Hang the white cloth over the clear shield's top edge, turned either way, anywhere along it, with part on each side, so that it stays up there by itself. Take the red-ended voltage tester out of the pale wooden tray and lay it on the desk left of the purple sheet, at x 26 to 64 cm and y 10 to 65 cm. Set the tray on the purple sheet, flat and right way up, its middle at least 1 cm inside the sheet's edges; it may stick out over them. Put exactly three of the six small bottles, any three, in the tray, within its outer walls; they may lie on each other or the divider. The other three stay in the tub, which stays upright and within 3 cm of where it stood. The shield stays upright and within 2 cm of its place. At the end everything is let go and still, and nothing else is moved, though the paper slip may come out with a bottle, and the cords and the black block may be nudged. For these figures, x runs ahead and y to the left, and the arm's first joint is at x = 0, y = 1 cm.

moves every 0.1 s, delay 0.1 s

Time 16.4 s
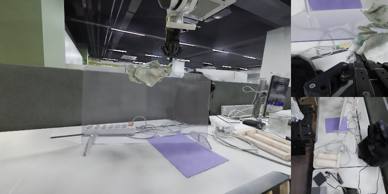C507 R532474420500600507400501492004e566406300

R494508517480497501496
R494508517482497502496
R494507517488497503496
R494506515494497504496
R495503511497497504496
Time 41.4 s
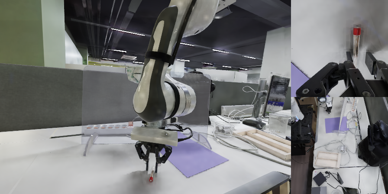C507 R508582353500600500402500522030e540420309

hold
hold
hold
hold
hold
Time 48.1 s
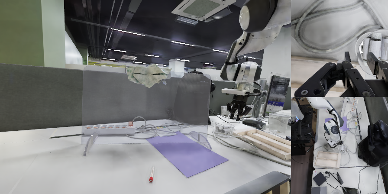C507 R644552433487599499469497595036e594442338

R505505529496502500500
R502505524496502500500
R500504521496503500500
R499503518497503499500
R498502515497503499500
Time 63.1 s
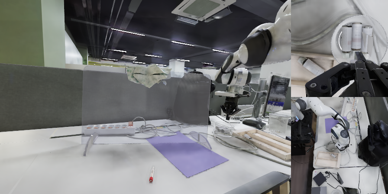C507 R645557448488599495469501595000e603466344

hold
hold
hold
hold
hold
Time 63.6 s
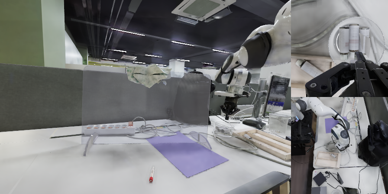C507 R644557449486599496471500596000e603467345

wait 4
R490506498499500501500
R480512495499500503500
R469520493498500504500
R461525491498499505500
R465528493499499504500
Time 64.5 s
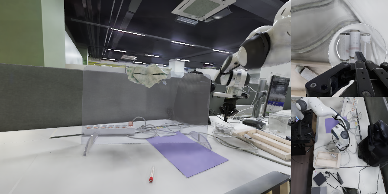C507 R640560447483598494471501596000e602467345

R472529495
R483526496
R490523497
R494519499
R495515500
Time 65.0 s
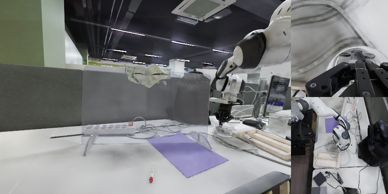C507 R632570445480598492470502595000e599468346

R495514502
R494513502
R495510502
R496508502
R497506502
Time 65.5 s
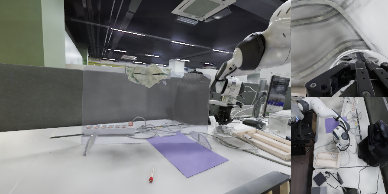C507 R631573445480598492471502596000e599469346

R497505502
R498496503
R499487502
R499475501501499500514
R500464500501499501507
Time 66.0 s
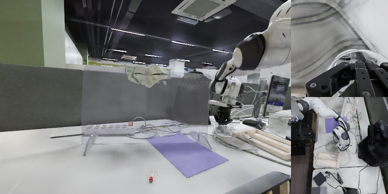C507 R631573446480598493471501596002e599469346

R513455501501500498522
R525450501501500495513
R528460497499500494524
R525472495498499495514
R519484494497499495507
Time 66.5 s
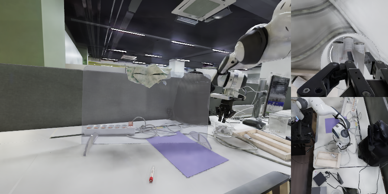C507 R637561450484599498472497596031e599464345

R516491494497499496500
R514493495497499496500
R514492496497499495500
R515492497498499495500
R513493497498499495500
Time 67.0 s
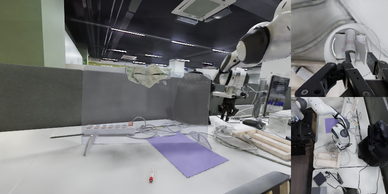C507 R641558450486599499472497596034e600463345

R511495497497499496500
R509496497497499497500
R508496497497499497500
R508497496497499497500
R507497496497499497500
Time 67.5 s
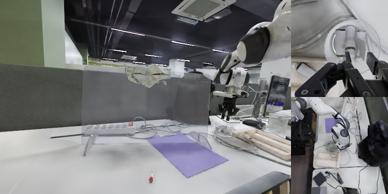C507 R642557450488599499471498596034e601464345

R505498497498500498500
R503499498
R502500499
hold
hold
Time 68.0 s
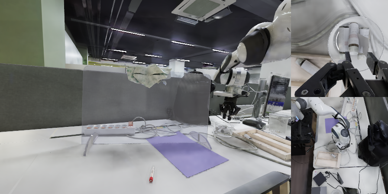C507 R644557449490599497471500596034e601464345

hold
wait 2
R500510501500504499500
R501521501500508498500
R501531502501507498500
R500537503502504498500
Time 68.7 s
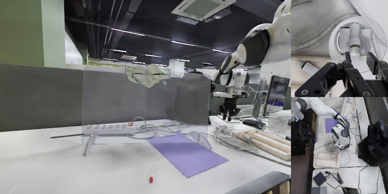C507 R644559448490599496475502597034e601466345

R499534504502502498500
R497529505
R497521507
R497515508503501499500
R497509508503501500500
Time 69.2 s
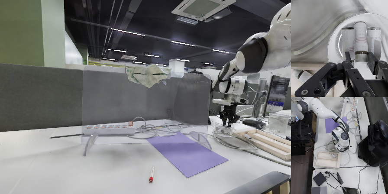C507 R644570447491599495478503597034e601471346

R497505507503500500500
R498503507503500500466
R498503507503500500466
R498503507503500500469
R498504506503500500478
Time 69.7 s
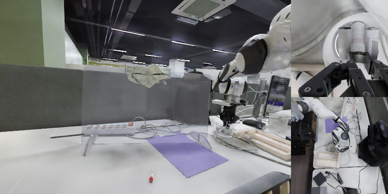C507 R644571448491600495478503597022e601472346

R498504506503500500479
R497504505502500500479
R497504503
R497504501
R497504501
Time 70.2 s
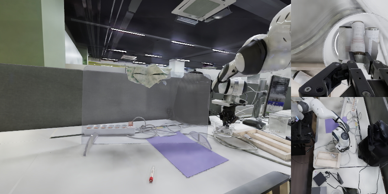C507 R644571449492600497478501597022e601472346

R497504500
R497494499
R497484499
R498471499
R498459498
R499443497
